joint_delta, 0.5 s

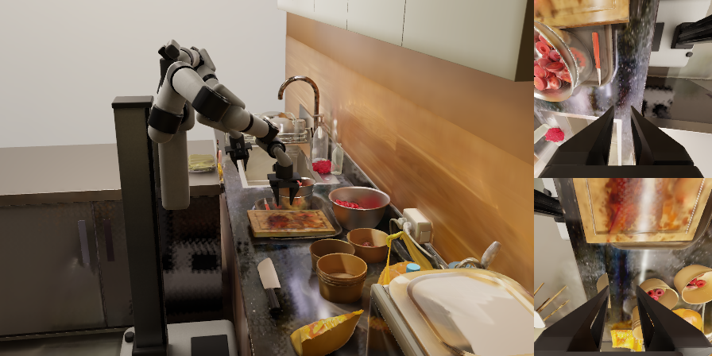R joints -68 67 -84 -126 4 46 -52, 338 -199 167, 1 0 -100, 100 3 1, 40. L joints -73 72 -104 -143 11 58 -23, 232 173 159, 13 1 -99, -99 -1 -13, 24. Camera 61 -1807 846, 13 93 -34, 99 -14 0

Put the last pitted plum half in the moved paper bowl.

R494507494487502510504501
